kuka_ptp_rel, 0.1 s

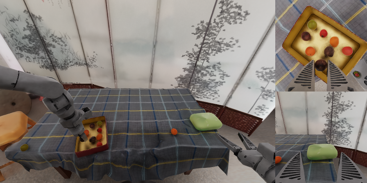R joints -94 -7 39 -113 23 -3 32, 405 -497 133, 97 0 -26, 0 -100 0, 119. L joints -68 58 150 -111 -98 46 12, 446 333 58, 15 4 -99, -63 -77 -13, 41. Base. Camera 48 23 675, 82 -3 -57, -2 -100 2

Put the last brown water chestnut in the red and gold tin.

L: PTP_REL {A1 1.13, A2 -0.49, A3 -0.18, A4 0.80, A5 0.26, A6 -0.74, A7 -0.17}
L: GRIP(37.0)
